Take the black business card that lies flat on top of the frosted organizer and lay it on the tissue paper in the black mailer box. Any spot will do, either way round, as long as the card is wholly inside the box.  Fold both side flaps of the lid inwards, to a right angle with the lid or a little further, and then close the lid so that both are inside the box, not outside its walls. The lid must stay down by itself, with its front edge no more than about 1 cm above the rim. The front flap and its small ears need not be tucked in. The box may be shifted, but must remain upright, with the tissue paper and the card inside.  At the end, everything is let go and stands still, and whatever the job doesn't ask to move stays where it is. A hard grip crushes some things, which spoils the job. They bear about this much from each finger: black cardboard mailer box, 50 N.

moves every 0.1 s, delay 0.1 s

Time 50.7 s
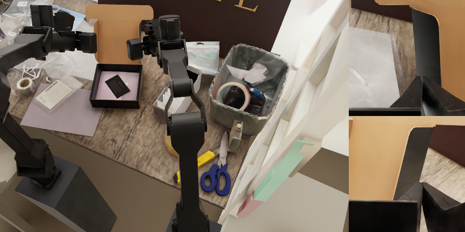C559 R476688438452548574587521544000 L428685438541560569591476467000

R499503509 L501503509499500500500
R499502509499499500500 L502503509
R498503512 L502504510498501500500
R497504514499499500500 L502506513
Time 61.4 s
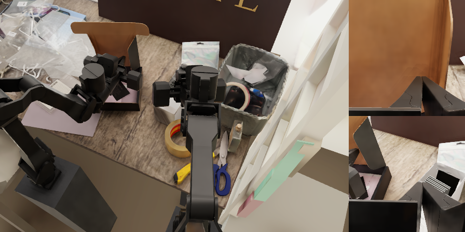C559 R506667380478546586597515517000 L460685418530514594595505469000

L504500501500500500500
L504500501
L504499501500501500500
L504499501
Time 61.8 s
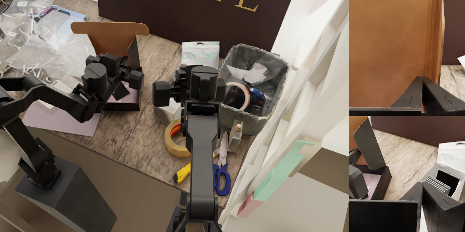C559 R506667380478546586597515517000 L462685418531514594595505468000

L503500501
L502500501
L502499500500501500500
L503500500
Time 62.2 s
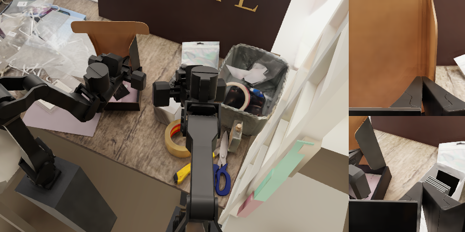C559 R506667380478546586597515517000 L464685418532514594594505467000

L503500500
L504499500
L503499500501501500500
L502500501
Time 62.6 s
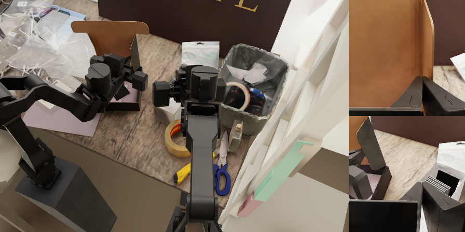C559 R506667380478546586597515517000 L466685418533514593594505466000

hold
hold
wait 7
L503500499
L506500498
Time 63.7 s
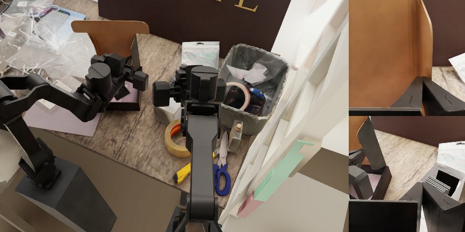C559 R506667380478546586597515517000 L466685418534514593593505465000

L507499499
L506500499
L503499500
hold
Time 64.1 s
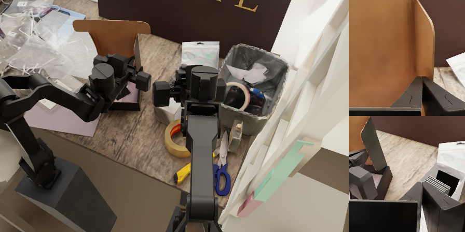C559 R506667380478546586597515517000 L468685418534514593593506465000

L494500500500499500500
L489500500500498500500
L485500500
L485500500500498499500
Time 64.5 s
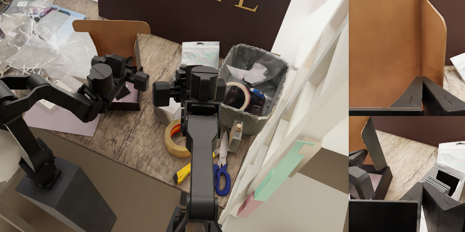C559 R506667380478546586597515517000 L465685418532514594594506467000

L490500500
L491500500500498500500
L487499501500497500500
L485500501500496500500
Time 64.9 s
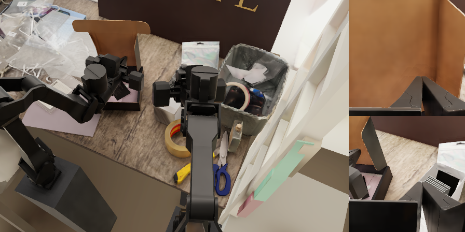C559 R506667380478546586597515517000 L461685418530514594595506469000

L485501501500496500500
L485500501500496500500
L488500501
L489500501500497500500
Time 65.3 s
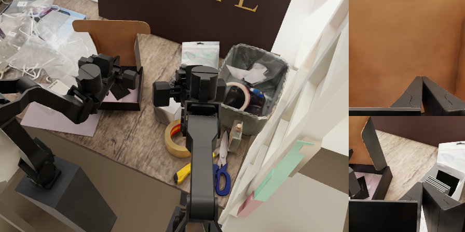C559 R506667380478546586597515517000 L455686419524514596597506475000

L488500501500497500500
L487500500500496500500
L487500500500497500500
L490500500500498500500
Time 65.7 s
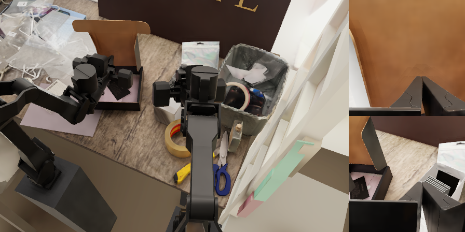C559 R506667380478546586597515517000 L450686419520514597598506479000

L490500501500497499500
L492500500
L494500500500498500500
L494500500
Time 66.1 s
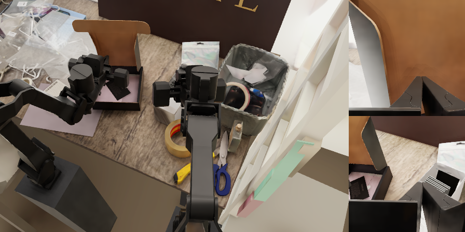C559 R506667380478546586597515517000 L446686419517514598598506482000

L495500499
L494500499501499500500
L495500498
L496500499500499500500
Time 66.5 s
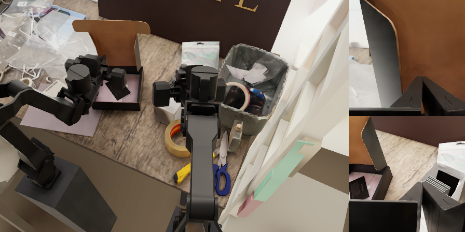C559 R506667380478546586597515517000 L444686419515514598599506484000

L495500499
L496500499500499500500
L497499499
L497500499
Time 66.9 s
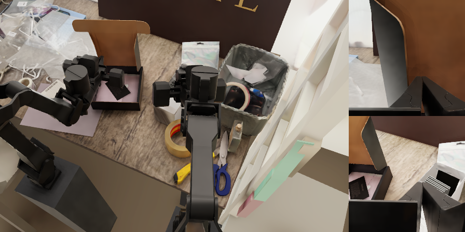C559 R506667380478546586597515517000 L442686419514514598599506485000

L496500499500499500500
L495500499
L495500499500499500500
L496500498
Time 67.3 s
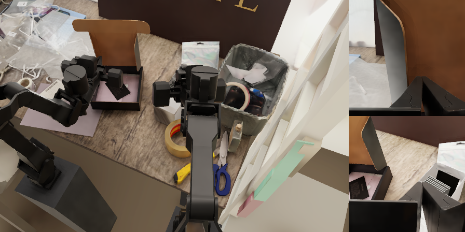C559 R506667380478546586597515517000 L440686419512514598599506487000

L496500498500499500500
L497500499
hold
hold
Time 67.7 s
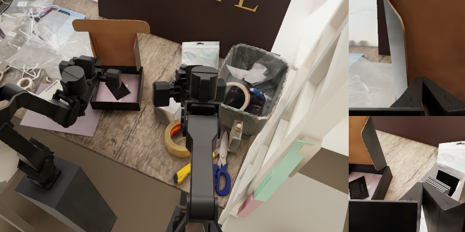C559 R506667380478546586597515517000 L439686418512514598599506487000

hold
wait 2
L498500499
L497500499
L497500500
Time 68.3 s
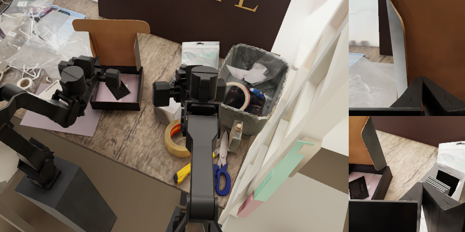C559 R506667380478546586597515517000 L439686418511514598599506488000

L496500500
L496500500
L496500500
hold
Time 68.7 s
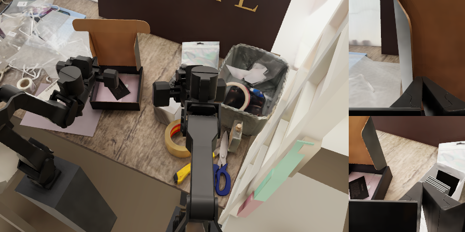C559 R506667380478546586597515517000 L437686418511514598599506488000

hold
hold
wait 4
L498500500
L497500500
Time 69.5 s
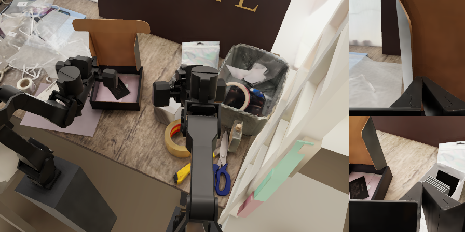C559 R506667380478546586597515517000 L436686418511514598599506488000

L497501500
hold
L506500499500501500500
L512500499500502500500
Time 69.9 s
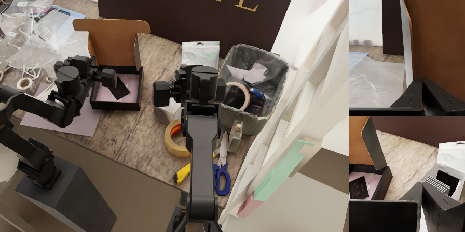C559 R506667380478546586597515517000 L436686418512514598599506487000

L516499500500503500500
L515499501500503500500
L515499500500503499500
L509500500
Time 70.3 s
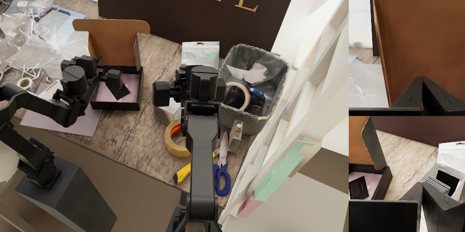C559 R506667380478546586597515517000 L441686418515514598598506484000

L510500500500502500500
L512499500500503500500
L516499500500504500500
L515500500500503500500
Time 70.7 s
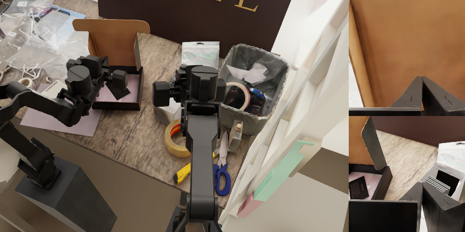C559 R506667380478546586597515517000 L446685418519514597598505480000

L515500500500503500500
L510499500
L509499501500502500500
L512500500500502500500
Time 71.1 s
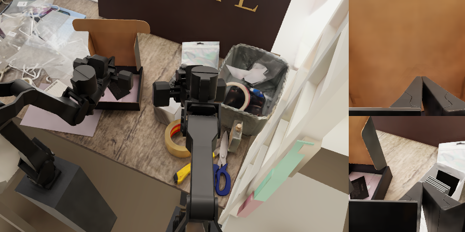C559 R506667380478546586597515517000 L452685418523514596597506476000

L515499500500503500500
L515500500500503500500
L512500500500503500500
L510500500
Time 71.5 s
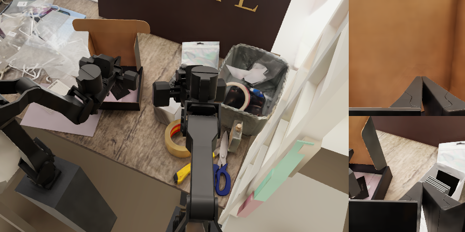C559 R506667380478546586597515517000 L457685418527514595596506472000

L509499500500502500500
L509499501
L509500500500502500500
L508500500
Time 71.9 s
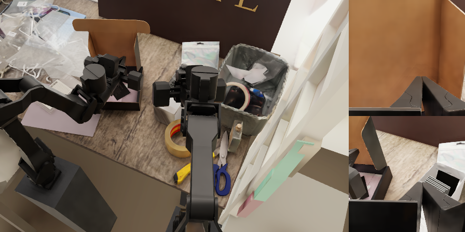C559 R506667380478546586597515517000 L461685418530514594595506469000

L507500500500502500500
L506500501
L506500500
L505499500500501499500
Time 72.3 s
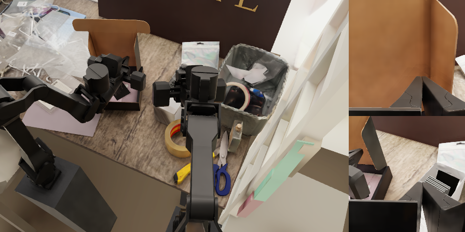C559 R506667380478546586597515517000 L464685418532514594594506467000

L505500500
L505500500
L505500500500501500500
L505500501
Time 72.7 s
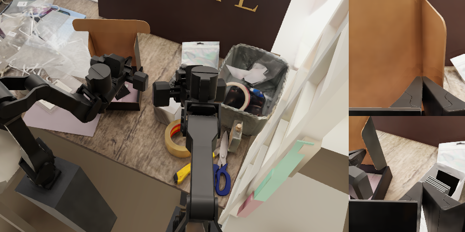C559 R506667380478546586597515517000 L466685417533514593594505466000

L503500500
L504500500
L504500500
L505500500
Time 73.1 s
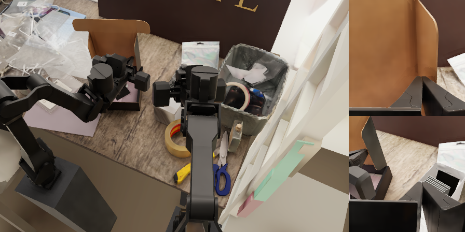C559 R506667380478546586597515517000 L467685417534514593594505465000

L504500500
L504500500
L502500500
hold
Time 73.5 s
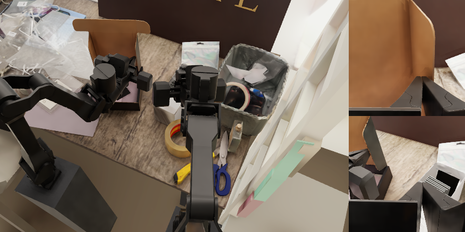C559 R506667380478546586597515517000 L469685417534514593594505465000

hold
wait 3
L496497498498502501500
L491493496497503502500
L489493494496503502500
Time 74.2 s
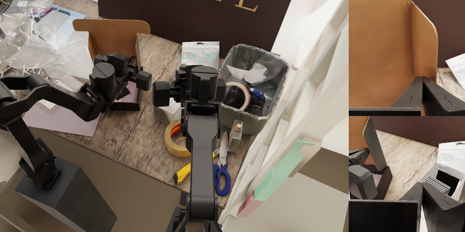C559 R506667380478546586597515517000 L468684417534515593593505465000

L489493493496503502500
L489493493496503502500
L490494493496503502500
L492491496495502502500
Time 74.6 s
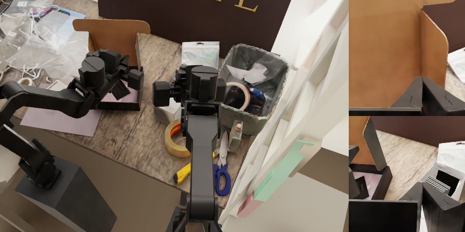C559 R506667380478546586597515517000 L463681415538521590592506461000

L494488499495501502500
L494487501495501502500
L494487501495501502500
L494487500495501502500
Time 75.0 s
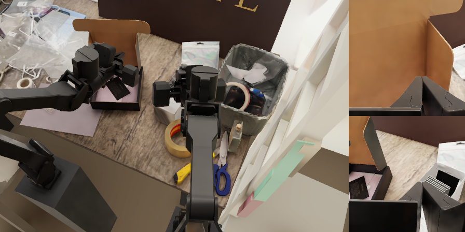C559 R506667380478546586597515517000 L461676414538528588591506459000

L494487500495500502500
L494487501495500502500
L496490501496501501500
L496490501496501501500
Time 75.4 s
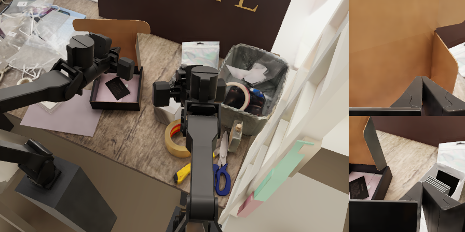C559 R506667380478546586597515517000 L458671414538535586591505458000

L496489501496500501500
L496487501495500501500
L495487501495501502500
L495486501495501502500
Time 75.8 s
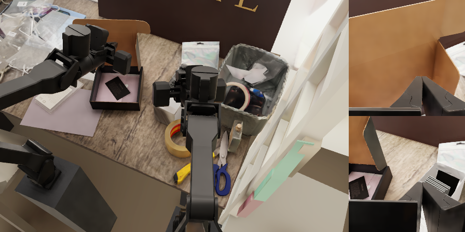C559 R506667380478546586597515517000 L457666415538541583590504457000

L495486502495500502500
L495486502495500502500
L496490501496500501500
L496490503496500501500
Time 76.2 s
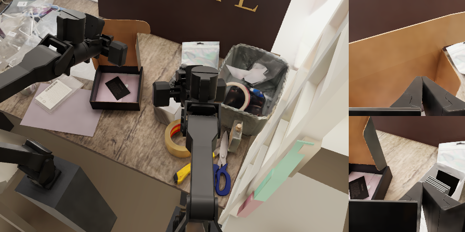C559 R506667380478546586597515517000 L455661416537547580590503457000

L496490505495500502500
L495488506494500502500
L495489506494500502500
L496488506494500502500
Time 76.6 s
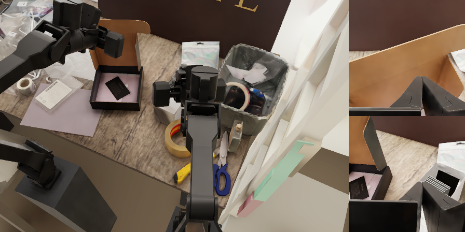C559 R506667380478546586597515517000 L453656418535553577590502457000

L496488506495500502500
L496490505496500502500
L497494508496499502500
L498497512495498502500
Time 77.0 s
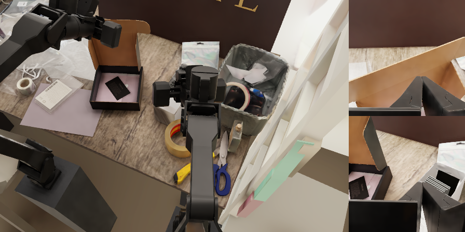C559 R506667380478546586597515517000 L451652420534559573591501458000

L498498514495498502500
L498498514495498502500
L498498514496498502500
L498498514496498502500
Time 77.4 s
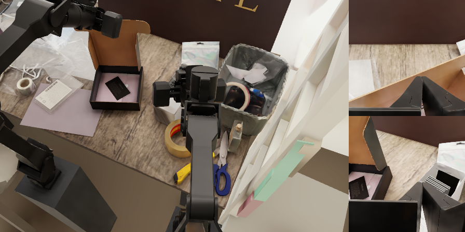C559 R506667380478546586597515517000 L450651425530564570591501460000

L498497514495498502500
L498498511496499502500
L498502510496499502500
L498506511494498503500
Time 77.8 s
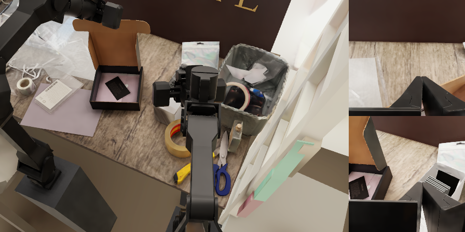C559 R506667380478546586597515517000 L450651431526570567593501462000

L498509512492498503500
L497508512493498503500
L497508512493498503500
L498509511493499503500
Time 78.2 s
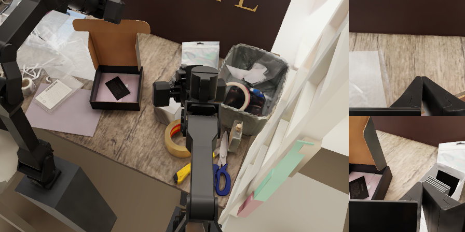C559 R506667380478546586597515517000 L449654435522577560593502464000

L499511509493499503500
L499513508494499503500
L499513508494499502500
L498513509493499502500
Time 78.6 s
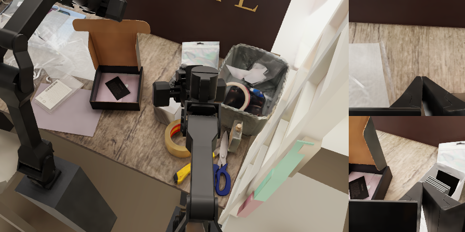C559 R506667380478546586597515517000 L448658439518583553594502465000

L498510507494499502500
L500511501494500503500
L501513497493501503500
L501515495492501503500
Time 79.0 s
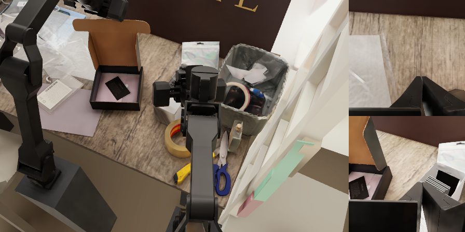C559 R506667380478546586597515517000 L448662441515587547594502466000

L500515496492500503500
L500511497495500502500
L499507493496500502500
L500506488495501502500
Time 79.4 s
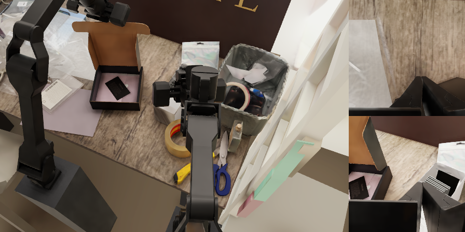C559 R506667380478546586597515517000 L448668439512592538594502465000

L500506485494501502500
L499506485495501502500
L499506486495501502500
L500504491497501501500
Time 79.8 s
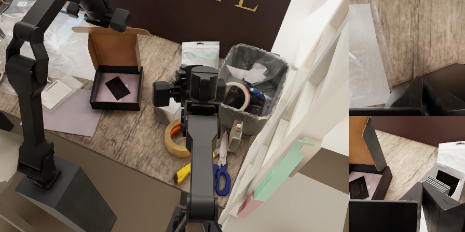C559 R506667380478546586597515517000 L448670434510595531593502464000

L500504490498501501500
L499505488
L499506486499502500500
L499506486
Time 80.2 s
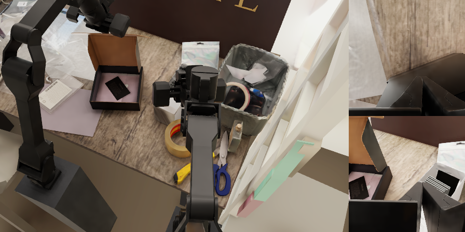C559 R506667380478546586597515517000 L448672429509595529593502462000

L500506485499502500500
L500505485
L500503491
L499503492
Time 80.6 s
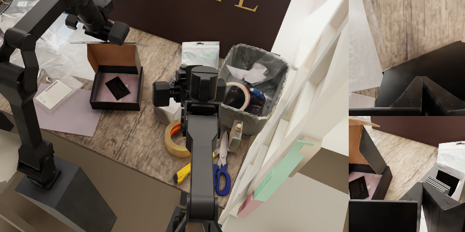C559 R506667380478546586597515517000 L447674424509596528592502461000

L499505489500502500500
L499507486
L500507486501502500500
L500507486502502500500
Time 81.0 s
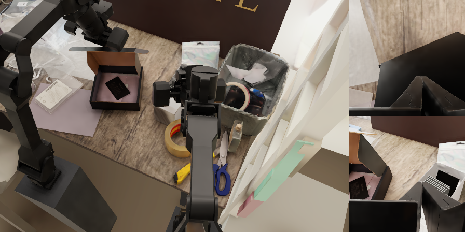C559 R506667380478546586597515517000 L447676419510596528591502459000

L499507486
L499505490
L499506490501501499500
L500507489
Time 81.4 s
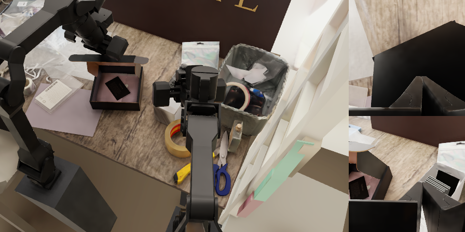C559 R506667380478546586597515517000 L447678414511595529590503457000

L499508487501502499500
L500508487
L499509487501502500500
L500509487
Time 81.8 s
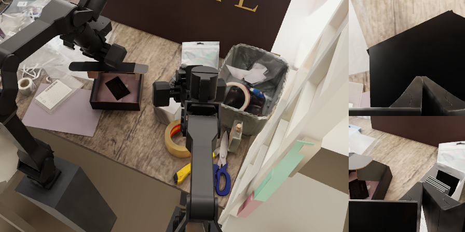C559 R506667380478546586597515517000 L447681410513594531590502456000

L500507490501502500500
L500508492
L500509491501502499500
L499511490
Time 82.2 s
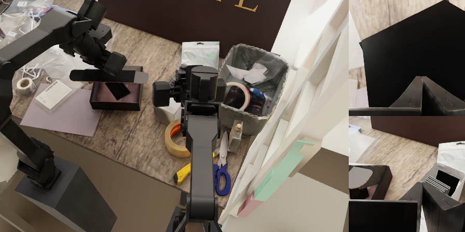C559 R506667380478546586597515517000 L447684406514594532589502454000

L500512490501502499500
L500512490
L500512490501501500500
L500508492
